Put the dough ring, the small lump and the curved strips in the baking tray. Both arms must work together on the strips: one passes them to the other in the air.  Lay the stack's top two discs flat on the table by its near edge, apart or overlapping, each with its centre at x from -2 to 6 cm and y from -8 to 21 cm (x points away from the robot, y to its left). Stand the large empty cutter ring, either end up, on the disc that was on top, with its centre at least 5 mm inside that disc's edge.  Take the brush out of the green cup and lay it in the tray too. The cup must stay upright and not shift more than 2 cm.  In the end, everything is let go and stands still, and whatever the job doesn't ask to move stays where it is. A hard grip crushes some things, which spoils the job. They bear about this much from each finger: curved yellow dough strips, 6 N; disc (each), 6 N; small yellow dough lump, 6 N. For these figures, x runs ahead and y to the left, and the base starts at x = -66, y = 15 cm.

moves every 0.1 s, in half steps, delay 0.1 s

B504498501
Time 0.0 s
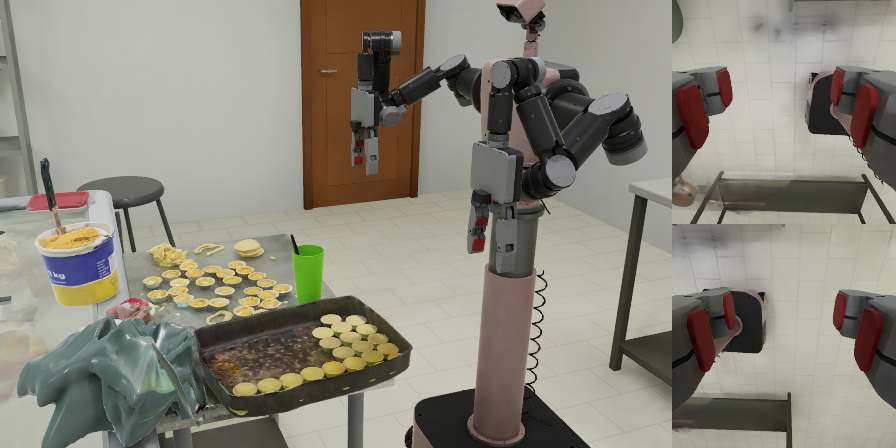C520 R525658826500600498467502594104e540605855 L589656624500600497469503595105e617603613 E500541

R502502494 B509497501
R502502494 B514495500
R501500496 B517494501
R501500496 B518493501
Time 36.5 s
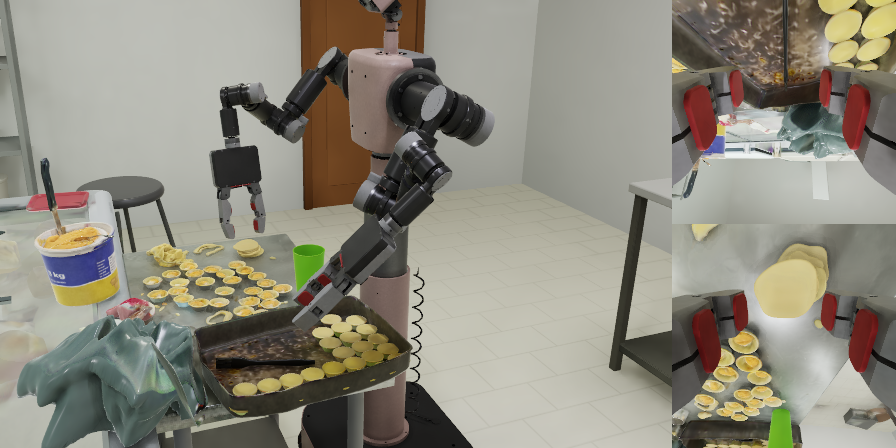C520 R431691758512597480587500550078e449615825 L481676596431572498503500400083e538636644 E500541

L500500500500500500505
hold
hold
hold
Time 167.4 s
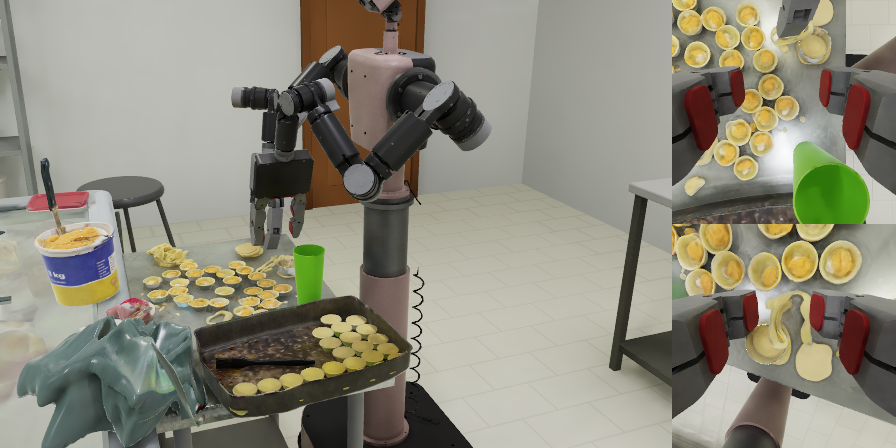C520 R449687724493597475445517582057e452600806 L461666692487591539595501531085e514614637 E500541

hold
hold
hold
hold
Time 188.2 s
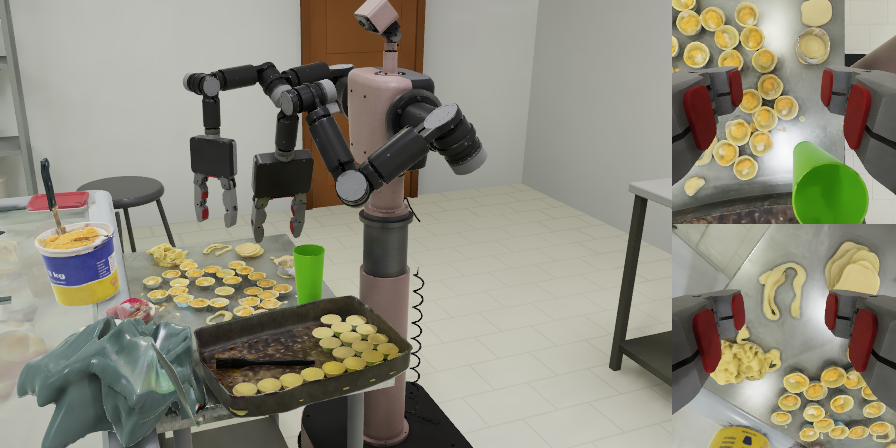C520 R408685768499600500588501452088e448580813 L461666692487591539595501530085e510617637 E500541

hold
hold
hold
hold
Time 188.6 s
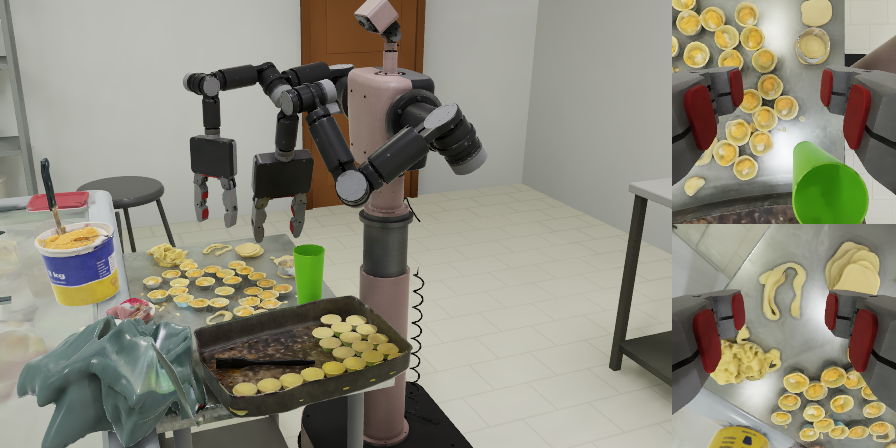C520 R408685768499600500588501452088e448580813 L461666692487591539595501530086e510617637 E500541

hold
hold
hold
hold
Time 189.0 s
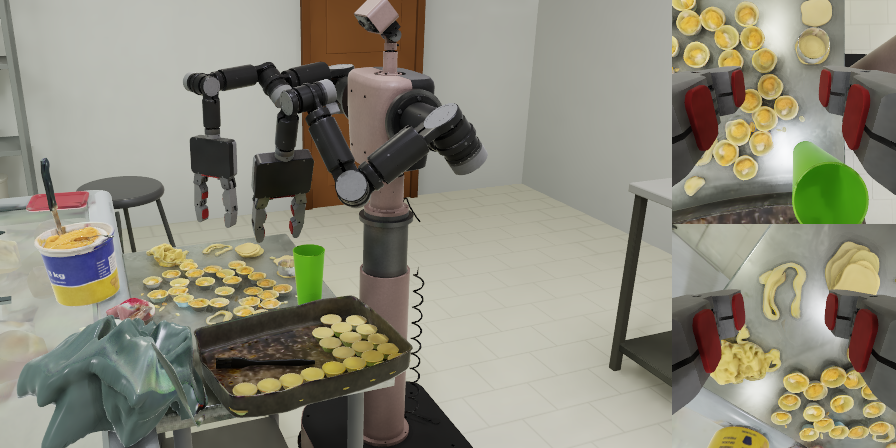C520 R408685768499600500588501452088e448580813 L461666692487591539595501530085e510617637 E500541

hold
hold
hold
hold
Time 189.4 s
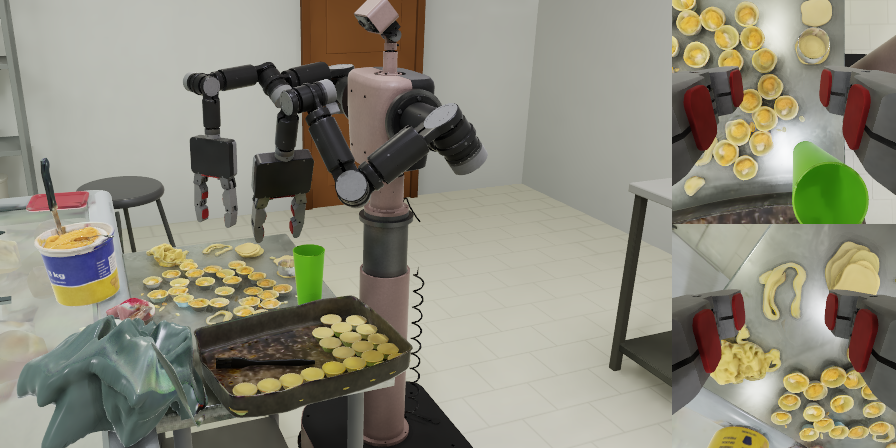C520 R408685768499600500588501452088e448580813 L461666692487591539595501530085e510617637 E500541

hold
hold
hold
hold
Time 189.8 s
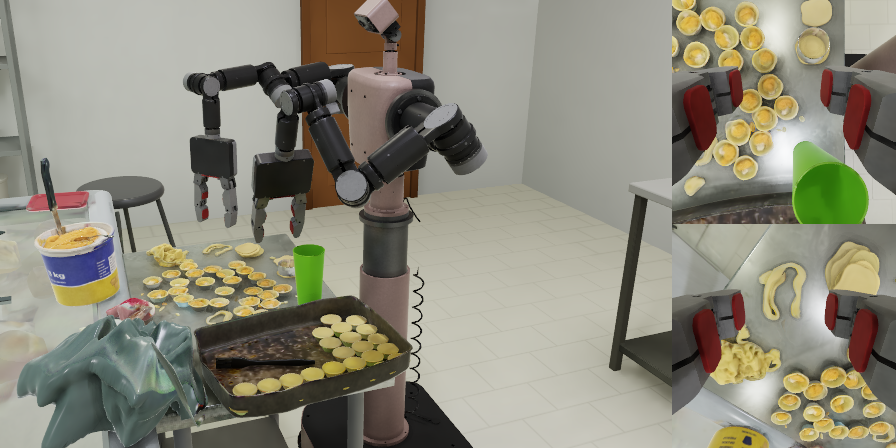C520 R408685768499600500588501452088e448580813 L461666692487591539595501530085e510617637 E500541

hold
hold
hold
hold
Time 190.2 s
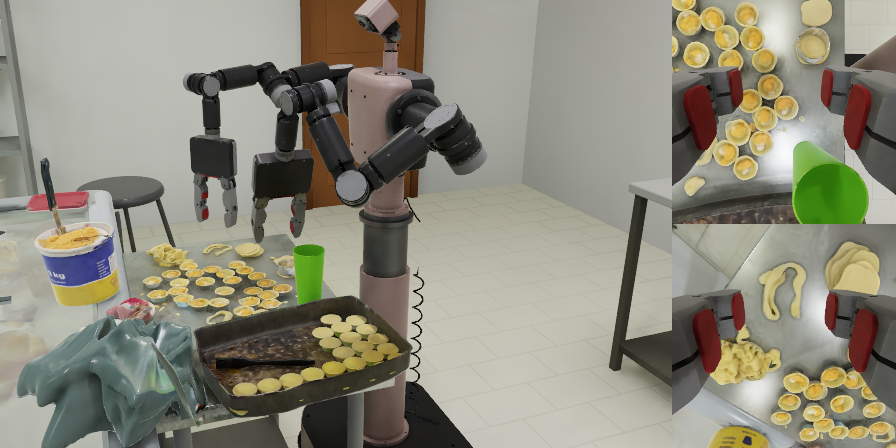C520 R408685768499600500588501452088e448580813 L461666692487591539595501530086e510617637 E500541

hold
hold
hold
hold
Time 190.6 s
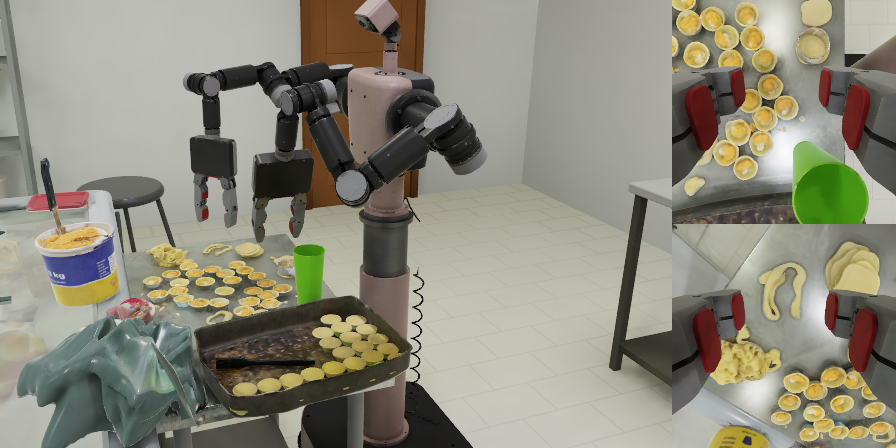C520 R408685768499600500588501452088e448580813 L461666692487591539595501530085e510617637 E500541

hold
hold
hold
hold
